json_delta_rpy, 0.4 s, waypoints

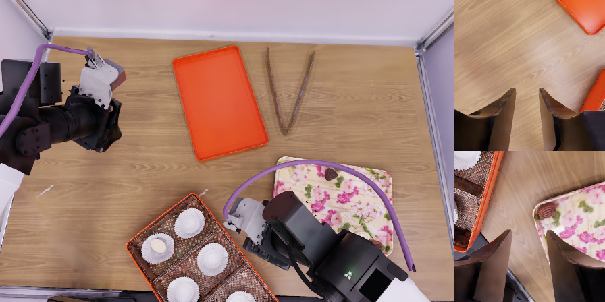R 182 -94 132, 19 38 -90, 91 -42 1, 43. L 381 244 197, 50 -28 -82, -49 -87 -1, 29. Camera 171 3 752, 29 1 -96, 3 -100 0

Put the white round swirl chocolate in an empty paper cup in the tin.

{"right": {"position": {"x": 5.6, "y": -176.5, "z": -27.9}, "rotation": {"roll": -0.1, "pitch": 0.5, "yaw": 6.8}}, "left": {"position": {"x": -0.1, "y": 0.0, "z": 0.1}, "grip": 0.32}}
